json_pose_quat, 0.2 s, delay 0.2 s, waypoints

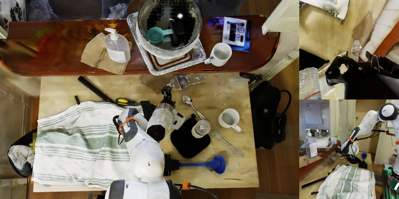R 650 -78 94, 65 -13 -75, 73 37 57, 71. Camera 283 -32 1445, 24 4 -97, 14 -99 0
{"arm": {"position": [0.650, -0.078, 0.094], "rotation": [0.324, 0.541, 0.763, 0.143], "gripper": 0.071}}

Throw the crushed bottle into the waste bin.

{"arm": {"position": [0.664, -0.077, 0.096], "rotation": [0.333, 0.543, 0.756, 0.151]}}
